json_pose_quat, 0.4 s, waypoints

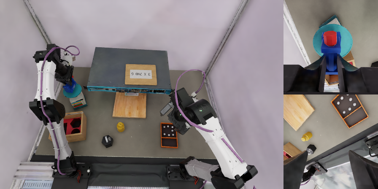R 187 -194 277, 41 3 -91, -63 -71 -31, 88. L 443 381 221, 32 -5 -95, -14 -99 0, 22. Camera -140 -46 964, 57 -1 -82, 2 -100 3
{"right": {"position": [0.187, -0.194, 0.277], "rotation": [0.096, -0.904, 0.371, -0.189], "gripper": 0.088}, "left": {"position": [0.443, 0.381, 0.221], "rotation": [0.014, 0.984, -0.071, 0.164], "gripper": 0.022}}

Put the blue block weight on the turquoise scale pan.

{"right": {"position": [0.187, -0.192, 0.278], "rotation": [0.099, -0.904, 0.369, -0.190]}, "left": {"position": [0.444, 0.379, 0.205], "rotation": [0.019, 0.982, -0.077, 0.172], "gripper": 0.000}}
